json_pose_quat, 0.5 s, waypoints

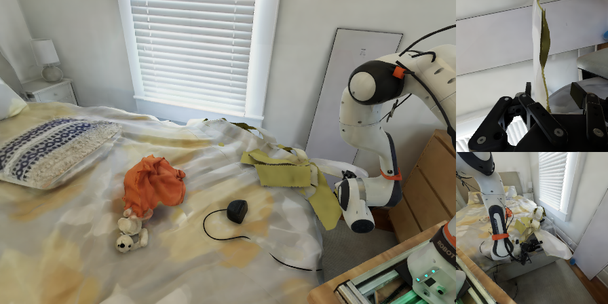R 480 -188 19, 78 -60 -20, -2 30 -95, 64. Camera -68 646 712, 75 -35 -56, -40 -91 4
{"arm": {"position": [0.480, -0.188, 0.019], "rotation": [0.341, -0.263, 0.730, -0.531], "gripper": 0.064}}

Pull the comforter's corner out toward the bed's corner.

{"arm": {"position": [0.519, -0.207, -0.006], "rotation": [0.336, -0.259, 0.727, -0.540], "gripper": 0.065}}
